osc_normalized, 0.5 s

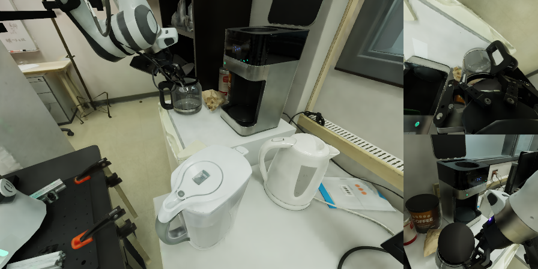R 567 284 157, 42 13 -90, -30 95 0, 88. Camera 294 -375 414, 41 68 -61, 85 -53 -2

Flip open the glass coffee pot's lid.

[0.054, 0.049, 0.021, -0.113, -0.067, 0.415, -1.00]
